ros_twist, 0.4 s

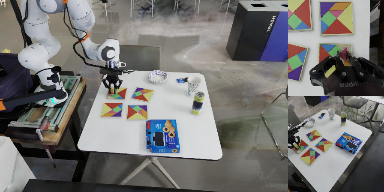R 353 75 33, -1 -35 -94, -100 0 2, 28. Camera 650 -979 920, -6 76 -65, 100 8 0

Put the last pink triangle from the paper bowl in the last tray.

twist: {linear: {x: 0.001, y: 0.001, z: 0.000}, angular: {x: 0.01, y: -0.01, z: 0.01}}
gripper: {position: 0.026}
